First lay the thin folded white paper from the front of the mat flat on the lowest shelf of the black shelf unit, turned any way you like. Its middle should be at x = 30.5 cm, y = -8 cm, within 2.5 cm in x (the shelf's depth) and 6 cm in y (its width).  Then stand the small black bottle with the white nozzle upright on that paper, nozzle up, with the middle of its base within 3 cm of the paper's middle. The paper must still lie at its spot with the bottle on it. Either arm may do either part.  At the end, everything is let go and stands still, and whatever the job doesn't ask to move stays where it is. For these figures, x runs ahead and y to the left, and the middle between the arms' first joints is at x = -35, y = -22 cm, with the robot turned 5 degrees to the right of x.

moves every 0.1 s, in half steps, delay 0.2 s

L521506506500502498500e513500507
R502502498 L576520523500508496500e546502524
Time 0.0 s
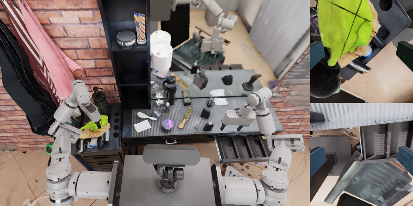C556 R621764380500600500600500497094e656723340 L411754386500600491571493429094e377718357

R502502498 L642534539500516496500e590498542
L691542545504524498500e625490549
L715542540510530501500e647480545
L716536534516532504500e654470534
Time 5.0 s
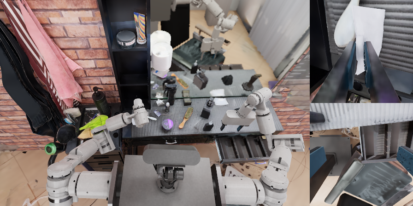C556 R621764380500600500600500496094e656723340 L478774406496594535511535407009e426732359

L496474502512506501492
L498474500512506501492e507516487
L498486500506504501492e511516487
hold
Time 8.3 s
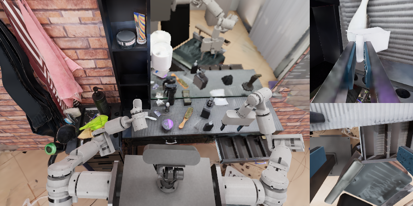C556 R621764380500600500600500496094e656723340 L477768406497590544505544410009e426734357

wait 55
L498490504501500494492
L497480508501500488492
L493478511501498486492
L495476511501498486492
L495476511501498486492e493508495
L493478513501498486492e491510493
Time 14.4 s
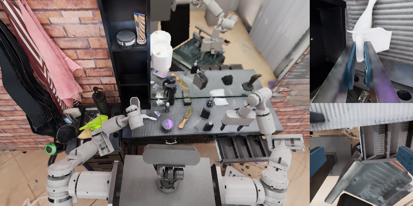C556 R621764380500600500600500496094e656723340 L476764408505590544510543410009e424735357

L492484517503498486492
L494488519504498484492
L492494523504498484492
L492498525504498484492
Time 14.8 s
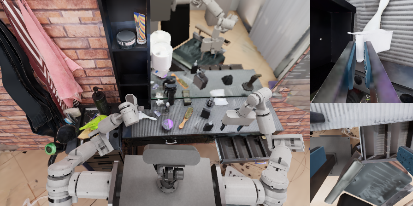C556 R621764380500600500600500496094e656723340 L475759412515587546516544412009e420737356

L492500525505498486492
L492502525505498486492
L492502525505498486492
L490502525505498486492
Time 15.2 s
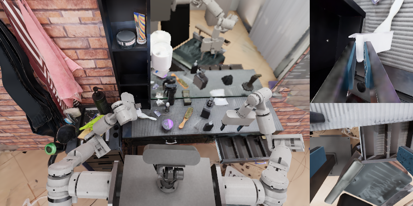C556 R621764380500600500600500496094e656723340 L474759417524583550522545413009e414740354

L492502525505496486492
L492502523505496486492
L495502513503498492492
L495506513503498492492
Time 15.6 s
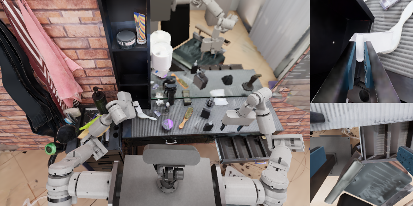C556 R621764380500600500600500496094e656723340 L472759422532578553529545416009e410744350

L496508516505498487492
L495508514503498490492
L497510510503498494492
L497510508505496493492
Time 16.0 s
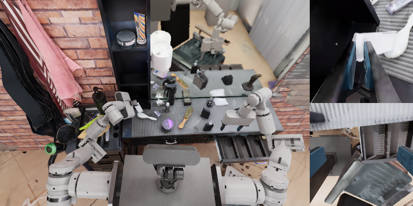C556 R621764380500600500600500496094e656723340 L472760425537575555533545417009e407747347

L497512508505496493492
L497510508504498496492
L499510506502498496492
L498508504504498496492
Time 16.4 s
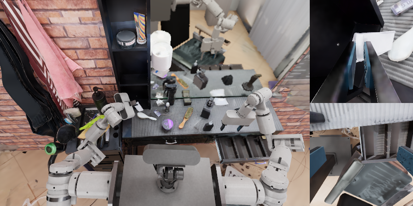C556 R621764380500600500600500496094e656723340 L472762427539571559536547419009e406750343

L498508504504498496492
L498508504
L500508502502498498492
L500506502502498498492
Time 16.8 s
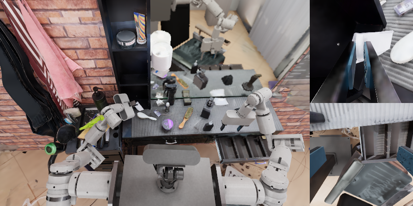C556 R621764380500600500600500496094e656723340 L472764428540569560539547421009e405753341

L498506502502498498492
L498504502
L500506502502498498492
L500504502
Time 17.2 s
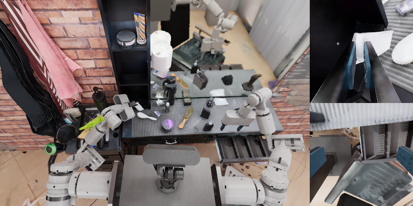C556 R621764380500600500600500496094e656723340 L471765428540567562540548422009e405754339

L498504502
L498504502502498498492
L500504502
L500506502500500498492
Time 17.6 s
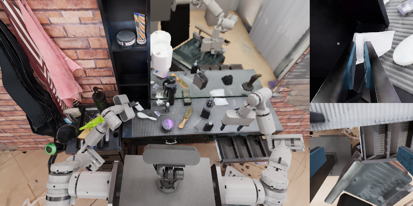C556 R621764380500600500600500496094e656723340 L471766429541566563541548423009e405755338

L500504502502500496492
L498504502
L498506502
L500504502502498498492
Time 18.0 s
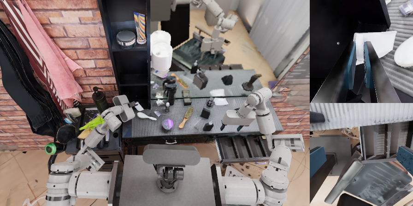C556 R621764380500600500600500496094e656723340 L471767429542565564543548423009e404756336

hold
hold
hold
hold
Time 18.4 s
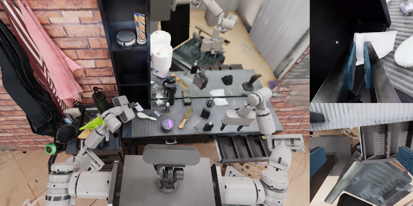C556 R621764380500600500600500496094e656723340 L471768430542564564544548424009e404757334

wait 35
L507506507504494496492
L513510515507490489492
L514512519507486491492
L512510521508482495492
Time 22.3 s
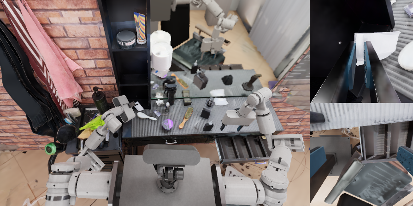C556 R621764380500600500600500496094e656723340 L472768431542560568549549427009e407759332

L514506521506480497492
L514506521506482497492
L514506521508482497492
L512508521506480497492
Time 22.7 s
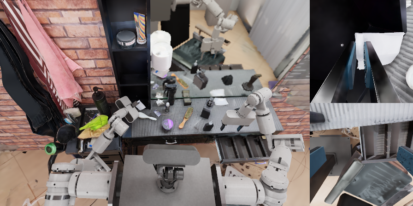C556 R621764380500600500600500496094e656723340 L474769437533556576560550438009e415762328

L504508522503486506492e514490517
L496508520499490514492e495480537
L484506520496494522492
L479506516492498525492
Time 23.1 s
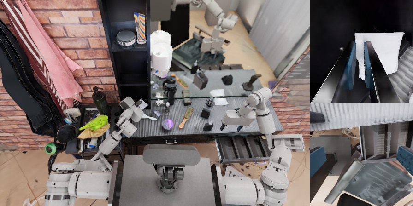C556 R621764380500600500600500496094e656723340 L475772441522555580565554446009e421761329

L479504516492502525492
L477506516492502525492e485464552
L477506514490500525492e485460554
L475506514490500525492
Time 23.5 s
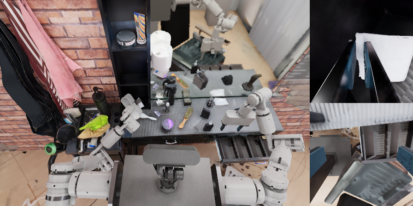C556 R621764380500600500600500496094e656723340 L471773444511563577554562442009e422755338

L489502509495500514492
L493506509494504517492
L491512511490506523492
L495504509495504514492e495472529
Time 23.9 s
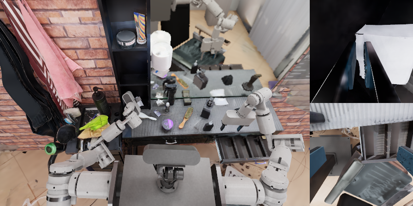C556 R621764380500600500600500496094e656723340 L467776446501568573543565438009e421749345

L503506506495508511492e488476525
L505510508493512513492
L509510505493512513492
L506508503495508509492
